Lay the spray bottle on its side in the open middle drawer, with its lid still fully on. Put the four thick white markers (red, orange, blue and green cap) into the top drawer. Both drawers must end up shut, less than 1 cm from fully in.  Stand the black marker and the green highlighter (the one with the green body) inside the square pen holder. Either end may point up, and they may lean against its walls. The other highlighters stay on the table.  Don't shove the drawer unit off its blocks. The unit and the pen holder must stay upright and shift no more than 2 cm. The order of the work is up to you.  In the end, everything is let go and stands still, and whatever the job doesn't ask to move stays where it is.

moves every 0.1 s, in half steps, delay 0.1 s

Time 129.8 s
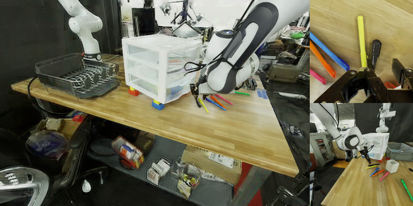C531 R563595417500593538400500500031e590457316

R500494500
R500494500
R500494500
R500496500
R500496498
R500496498
R500496498
R497496496
R499498496
R499500496
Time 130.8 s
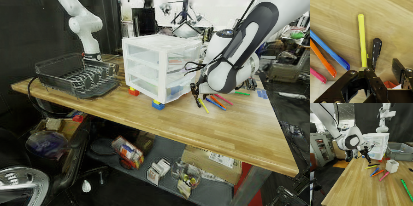C531 R563594417500592538400500500031e590457316

R499502494
R501502494
R501502496
R501500496
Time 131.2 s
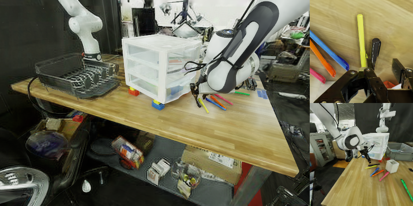C531 R562594417500593538400500500031e591457316

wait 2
R505512495500500498492
R507522493500500498492
R504536497500500500494
R501546506
